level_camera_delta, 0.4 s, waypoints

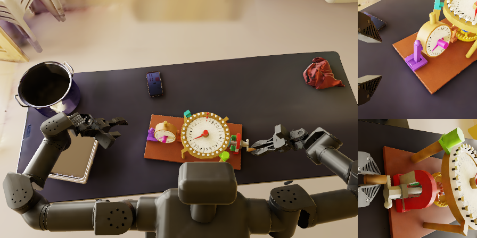R 347 1299 375, -72 69 -6, 12 21 97, 17. L -289 1168 446, 44 83 34, -57 55 -60, 60. Camera 1351, -2 92 39, 100 2 0

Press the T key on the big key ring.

R501498500500500500496 L500500500500500500501
